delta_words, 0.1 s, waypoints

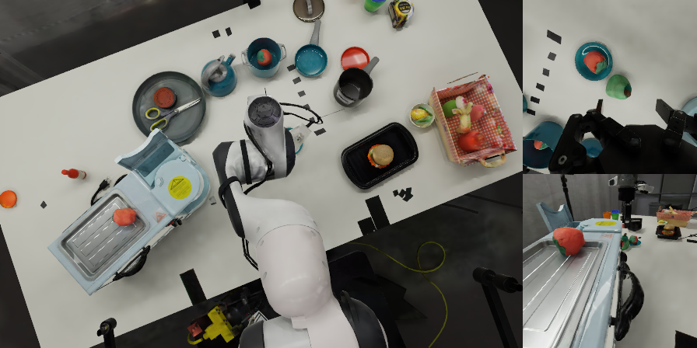R 2 1011 186, -1 100 0, -62 0 -78, 88. Camera 1141, 0 100 9, 100 0 0

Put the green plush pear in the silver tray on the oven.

R right 2 down 2 away 7 tipright 1
